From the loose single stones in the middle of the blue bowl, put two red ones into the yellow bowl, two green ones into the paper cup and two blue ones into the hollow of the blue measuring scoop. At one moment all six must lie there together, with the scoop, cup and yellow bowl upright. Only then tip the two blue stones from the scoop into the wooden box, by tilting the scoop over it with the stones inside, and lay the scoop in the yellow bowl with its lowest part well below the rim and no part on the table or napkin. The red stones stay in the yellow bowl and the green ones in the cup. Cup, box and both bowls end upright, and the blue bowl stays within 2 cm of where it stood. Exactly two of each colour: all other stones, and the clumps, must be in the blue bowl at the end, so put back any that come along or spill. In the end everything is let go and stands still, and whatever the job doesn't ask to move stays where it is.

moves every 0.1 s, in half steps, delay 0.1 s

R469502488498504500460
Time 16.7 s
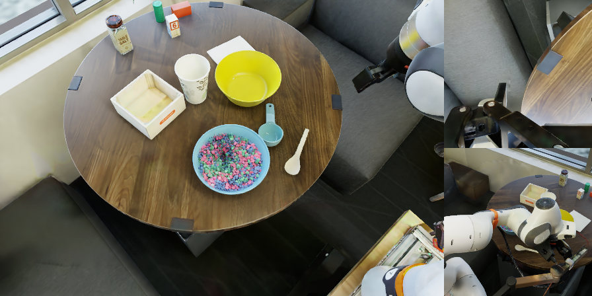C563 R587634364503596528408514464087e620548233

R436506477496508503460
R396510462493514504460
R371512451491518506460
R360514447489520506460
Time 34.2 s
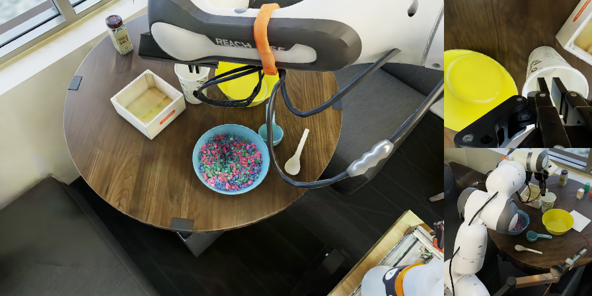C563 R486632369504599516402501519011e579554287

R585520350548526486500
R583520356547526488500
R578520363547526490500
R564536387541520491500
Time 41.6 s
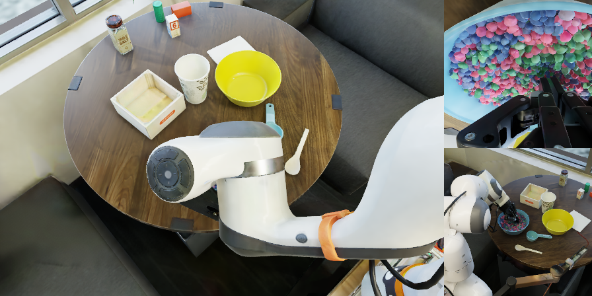C563 R504658332522585548409500542006e589546263

R502452510455486520493
R502456510457486519493
R501466506466488513493
R498476498471488510493
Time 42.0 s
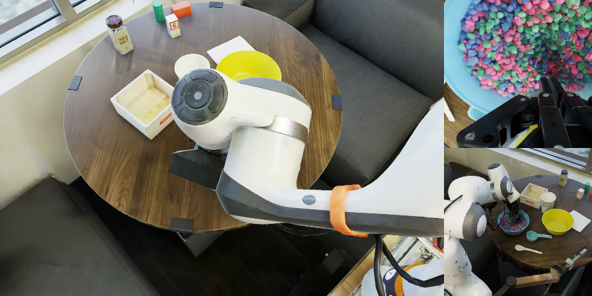C563 R505651334511596527408500538006e594544260

R493486495483490506493
R489490496490492502493
R489494496494494501493
R489494496
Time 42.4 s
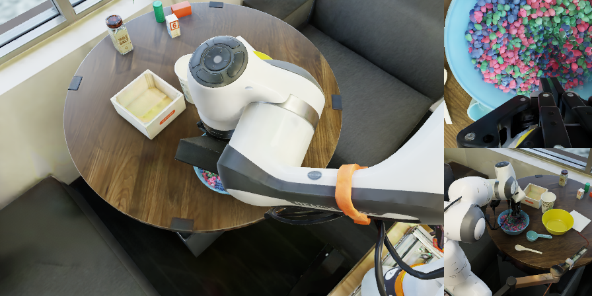C563 R505650334507597521407499536006e595544259

R491494496
R491494498
R493494497
R496496499
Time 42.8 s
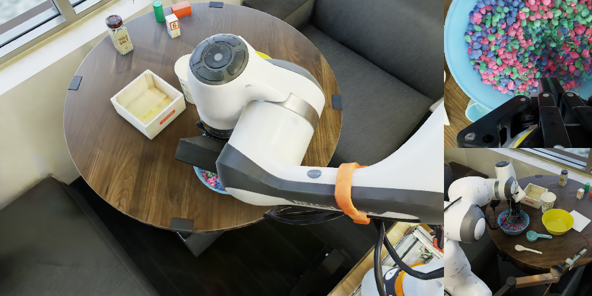C563 R504650333506598520406499534006e595544259

hold
hold
hold
hold
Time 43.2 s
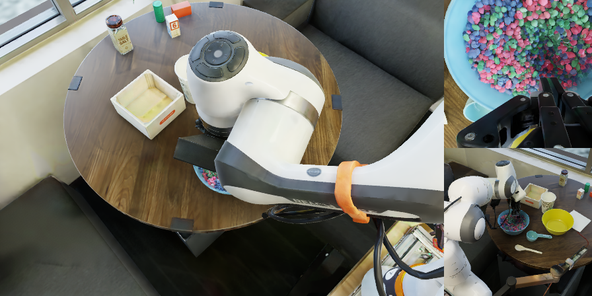C563 R504649333506598520406499534006e595544259

hold
hold
hold
hold
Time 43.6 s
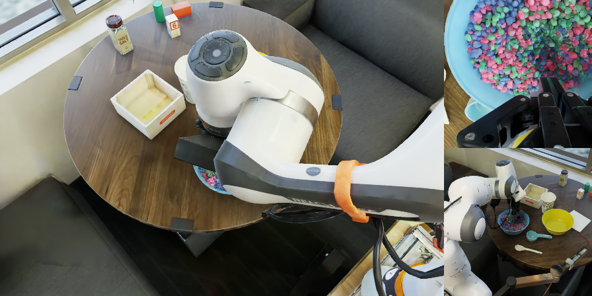C563 R504649333507598519406500534006e595544260

hold
hold
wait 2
R495480507
R491462516500498500493
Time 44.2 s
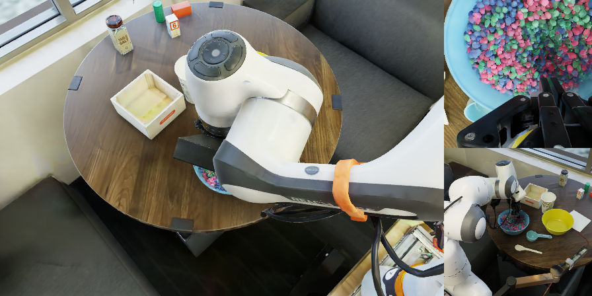C563 R504649333507598519406500534006e595544260

R476444550496490501493
R464436581492482502493
R452440612490476502493
R443448630488474502493
